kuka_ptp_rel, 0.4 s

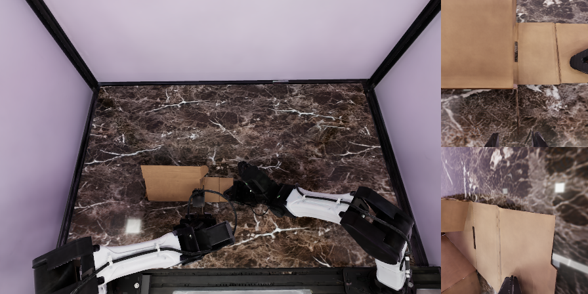R joints 57 123 67 10 -15 67, 276 40 14, 20 69 -69, -6 -70 -72, 2. L joints -71 99 53 -31 -34 -66, 195 126 53, 59 0 -81, -1 -100 0, 25. Camera 40 58 908, 42 0 -91, -1 -100 -1

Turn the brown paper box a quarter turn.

R: PTP_REL {A1 0.06, A2 -0.35, A3 -0.29, A4 0.69, A5 0.22, A6 -0.02}
R: GRIP(2.8)
L: PTP_REL {A1 0.05, A2 -10.50, A3 -5.11, A4 -2.14, A5 0.78, A6 -10.18}
L: GRIP(1.2)
